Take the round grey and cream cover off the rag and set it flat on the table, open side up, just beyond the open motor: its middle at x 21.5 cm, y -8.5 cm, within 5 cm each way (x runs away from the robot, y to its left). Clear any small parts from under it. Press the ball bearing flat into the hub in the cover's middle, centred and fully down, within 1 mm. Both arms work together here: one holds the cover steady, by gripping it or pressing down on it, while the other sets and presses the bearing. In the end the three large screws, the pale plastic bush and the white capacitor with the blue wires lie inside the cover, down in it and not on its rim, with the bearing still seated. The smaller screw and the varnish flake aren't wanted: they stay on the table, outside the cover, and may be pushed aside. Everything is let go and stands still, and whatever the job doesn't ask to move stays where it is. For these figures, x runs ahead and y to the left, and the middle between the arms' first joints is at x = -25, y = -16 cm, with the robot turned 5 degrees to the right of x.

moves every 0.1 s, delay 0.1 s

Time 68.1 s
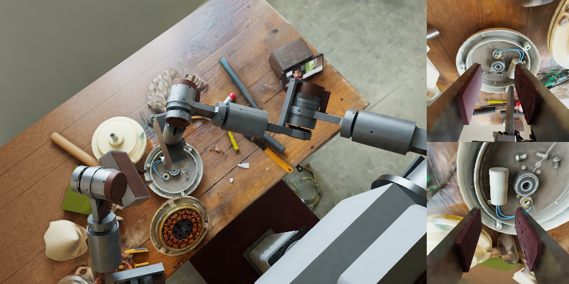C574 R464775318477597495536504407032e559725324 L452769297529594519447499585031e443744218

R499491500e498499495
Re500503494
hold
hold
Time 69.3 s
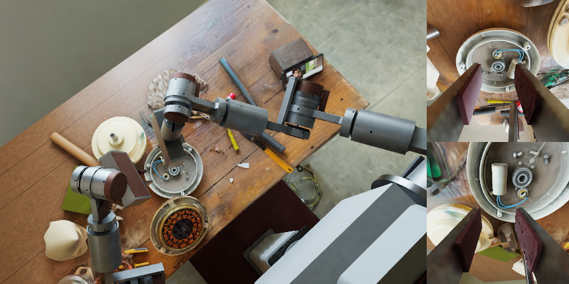C574 R463769317477597495536504407032e558722323 L452769297529594519447499585031e443744218

hold
hold
hold
hold
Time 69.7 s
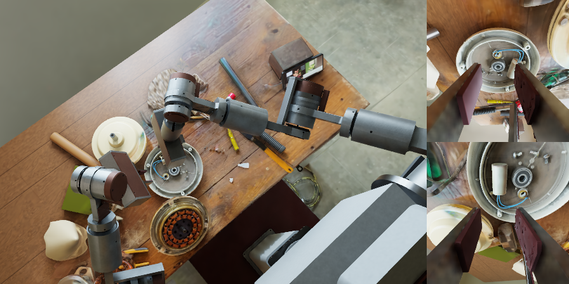C574 R463769317477597495536504407032e558722323 L452769297529594519447499585031e443744218

done
